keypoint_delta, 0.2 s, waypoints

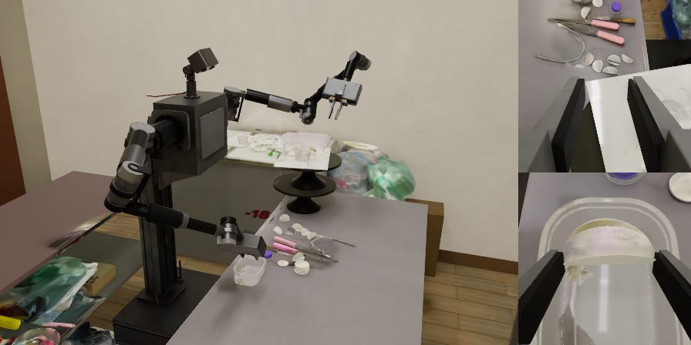R -34 860 1467, 21 77 61, 95 -1 -32, 48. L 319 453 1949, -35 80 -48, -90 -14 41, 22. Camera 941, 0 34 94, 100 0 0

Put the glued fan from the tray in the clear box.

R499501500504500498495500501 L500500500496499502504500498
